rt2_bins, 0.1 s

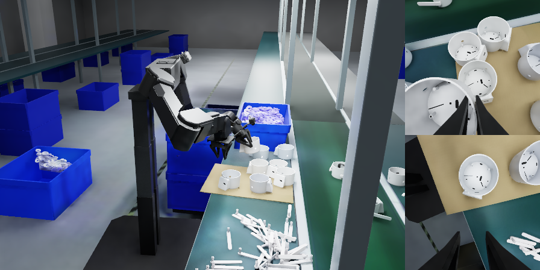R 389 -202 178, 6 14 -99, 91 -41 -1, 32. L 521 18 148, 67 -16 -72, -29 -95 -7, 9. Base. Camera 446 -1709 825, -9 94 -34, 100 9 0

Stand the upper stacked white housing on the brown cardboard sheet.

0 128 128 128 128 128 128 172 113 119 124 129 130 124 255 128 128 128
